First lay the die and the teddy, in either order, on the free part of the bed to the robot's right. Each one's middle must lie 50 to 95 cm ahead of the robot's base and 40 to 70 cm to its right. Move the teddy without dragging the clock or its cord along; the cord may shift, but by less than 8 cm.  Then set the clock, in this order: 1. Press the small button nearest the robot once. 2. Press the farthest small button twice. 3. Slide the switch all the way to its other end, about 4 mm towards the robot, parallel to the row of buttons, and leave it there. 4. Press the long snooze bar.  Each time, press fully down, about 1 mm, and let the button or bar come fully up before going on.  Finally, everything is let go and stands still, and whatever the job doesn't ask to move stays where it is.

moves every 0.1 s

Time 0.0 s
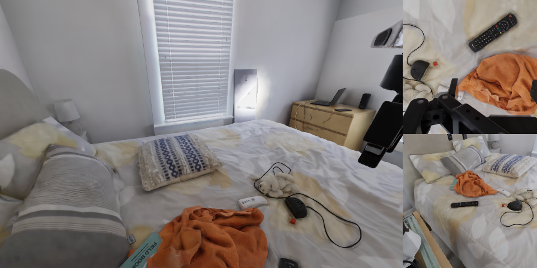C522 R577543313495600506415499448088e631464201

R502511508500503500460
R505523516500506500460
R507534524500509500460
R510542530499512500460
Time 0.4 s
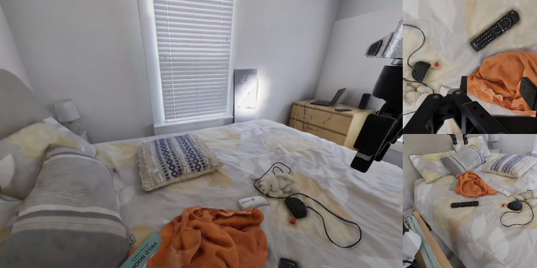C522 R577548317495600506413499451063e630463205

R511544531499514500466
R511544532499516499475
R511543531500517499484
R511542531500517499493
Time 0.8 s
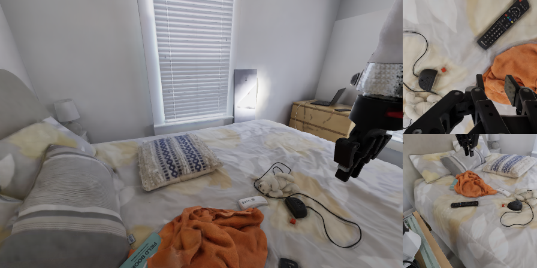C522 R580561325496600504406497465032e626462215

R509530523500513499500
R510529524500514499500
R510530526500516499500
R510530528500517498500
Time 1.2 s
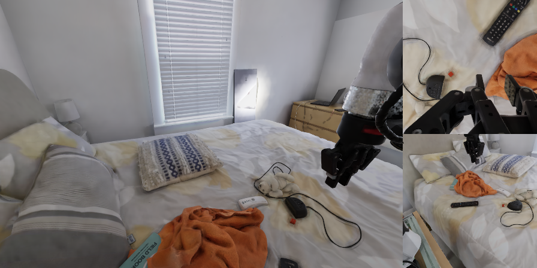C522 R582570331496600504402497479032e623462223

R511534531500518498500
R511537534500520498500
R510535531500518499500
R510536532499519499500
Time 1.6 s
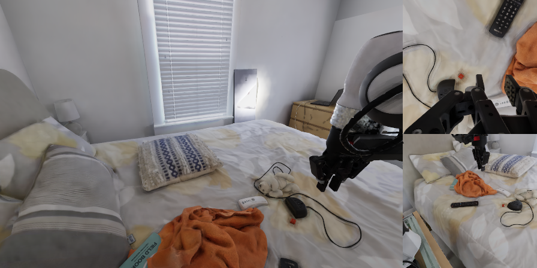C522 R584581338497600503400497497032e620463234

R510537533499519498500
R509533531500518498500
R509535532500518498500
R510536532500519499500
